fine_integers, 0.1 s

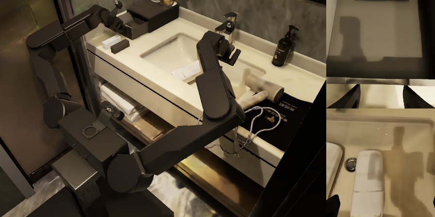R 689 -153 126, 66 4 -75, 6 -100 0, 99. L 636 448 51, 65 1 -76, 0 -100 -1, 46. Base. Camera -162 -591 760, 52 47 -71, 67 -74 0
68945,-15289,12608,-29123,-912,-11052,9892,63595,44831,5147,-29438,44,-10782,4567,0,0,0

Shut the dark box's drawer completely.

68944,-15286,12606,-29126,-914,-11047,9952,65843,44778,5195,-29282,95,-11322,4648,0,0,10
